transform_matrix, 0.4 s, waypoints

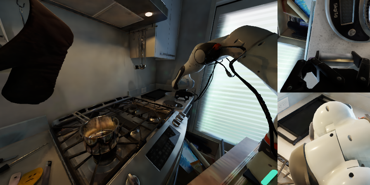R 680 -305 29, 19 -22 -96, 77 63 0, 80. Camera -5 549 426, 87 -41 -29, -43 -90 0
matrix: -0.604 0.775 0.187 0.680 0.742 0.632 -0.221 -0.305 -0.289 0.005 -0.957 0.029; gripper: 0.080

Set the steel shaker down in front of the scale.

matrix: -0.556 0.811 0.183 0.695 0.773 0.585 -0.246 -0.309 -0.307 0.004 -0.952 0.012; gripper: 0.040
